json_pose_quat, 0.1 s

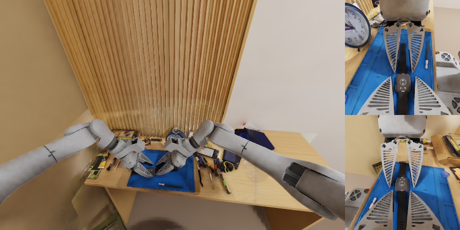R 464 98 23, -6 68 -73, 100 9 0, 38. L 461 141 23, 5 -56 -83, -100 -9 1, 57. Base. Camera 51 27 662, 81 0 -59, 0 -100 0
{"right": {"position": [0.464, 0.098, 0.023], "rotation": [0.272, -0.628, -0.686, -0.246], "gripper": 0.038}, "left": {"position": [0.461, 0.141, 0.023], "rotation": [0.199, 0.708, -0.643, 0.213], "gripper": 0.057}, "base": [0.000, 0.000, 0.000]}

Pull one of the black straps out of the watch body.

{"right": {"position": [0.465, 0.098, 0.023], "rotation": [0.272, -0.628, -0.686, -0.247], "gripper": 0.010}, "left": {"position": [0.462, 0.141, 0.022], "rotation": [0.197, 0.708, -0.643, 0.215], "gripper": 0.030}, "base": [0.000, 0.000, -0.001]}
